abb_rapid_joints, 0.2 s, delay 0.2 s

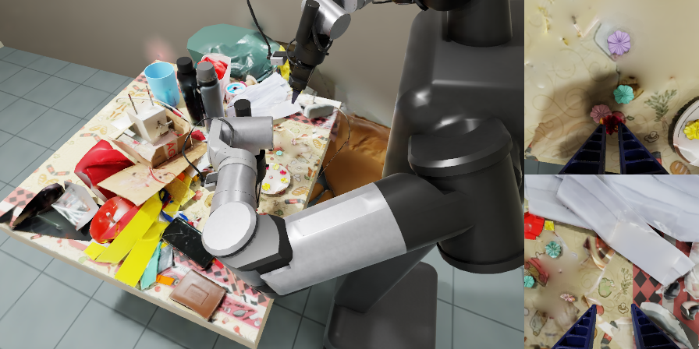R joints -48 -85 48 -125 -71 73 -33, 340 -292 127, 27 0 -96, 1 -100 0, 34. L joints -64 43 -63 -101 69 87 5, 326 99 47, -1 0 -100, 26 -96 0, 13. Camera 144 491 746, 23 -57 -79, -93 -36 -1
T_ROB_R: MoveAbsJ [-47.9,-84.5,48.1,-125.4,-70.8,72.5,-33.2], vmax, fine, tool0;
T_ROB_R: g_MoveTo 33.7;
T_ROB_L: MoveAbsJ [-64.0,43.5,-63.2,-101.2,68.9,87.3,4.6], vmax, fine, tool0;
T_ROB_L: g_MoveTo 13.1;

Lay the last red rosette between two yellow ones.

T_ROB_R: g_MoveTo 34.1;
T_ROB_L: MoveAbsJ [-64.5,42.0,-63.3,-101.1,68.5,88.0,2.6], vmax, fine, tool0;
T_ROB_L: g_MoveTo 5.7;
